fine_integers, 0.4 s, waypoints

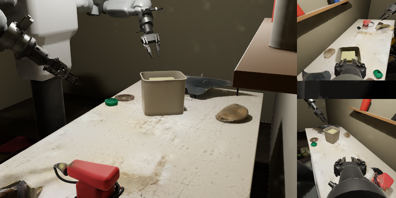R 324 -223 249, 54 53 -66, 80 -56 20, 31. L 376 317 246, 46 -50 -74, -83 -55 -15, 31. Camera 872 -959 505, -36 87 -33, 92 38 0
32433,-22261,24873,-23210,-13489,-11847,3101,37560,31713,24647,23752,-13650,10201,3114

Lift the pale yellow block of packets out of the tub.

33045,-16636,25107,-22181,-15435,-11413,2541,38834,31838,24887,23088,-15034,9566,2469
